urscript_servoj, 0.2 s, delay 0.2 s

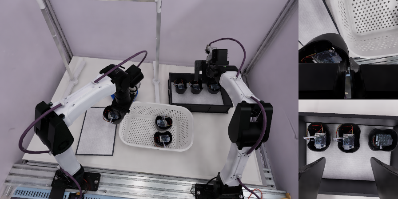R joints 6 114 97 -28 -1 0, 526 -243 165, 71 8 -70, 12 -99 0, 78. L joints -36 100 94 -79 -5 -20, 250 133 181, 13 0 -99, -26 -96 -3, 4. Camera -128 1 874, 56 3 -83, 9 -100 3
servoj([0.1112, 1.9913, 1.7008, -0.4828, -0.0142, 0.0047]) # right
rq_move(26) # right
servoj([-0.6232, 1.7407, 1.6491, -1.3838, -0.0939, -0.3470]) # left
rq_move(243) # left

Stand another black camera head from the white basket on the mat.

rq_move(29) # right
servoj([-0.3956, 1.3896, 1.1267, -1.1588, 0.0816, 0.5993]) # left
rq_move(255) # left
